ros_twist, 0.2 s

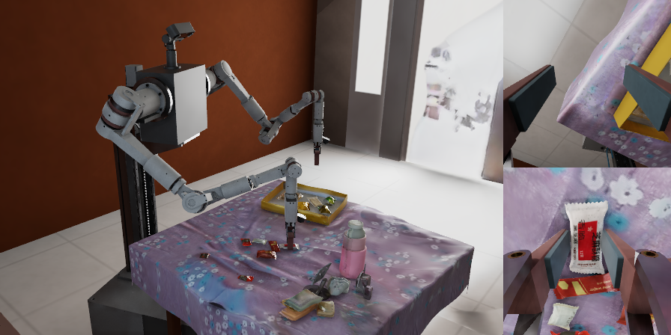R 547 -167 15, 1 1 -100, 33 -94 0, 32. L 509 416 142, 0 1 -100, 23 -97 -1, 67. Camera 949 -1676 884, -32 88 -34, 94 34 0

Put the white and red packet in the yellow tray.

right_twist: {linear: {x: -0.002, y: 0.004, z: 0.080}, angular: {x: 0.00, y: 0.00, z: 0.01}}
right_gripper: {position: 0.028}
left_twist: {linear: {x: 0.000, y: 0.000, z: 0.000}, angular: {x: 0.00, y: 0.00, z: 0.00}}
left_gripper: {position: 0.068}
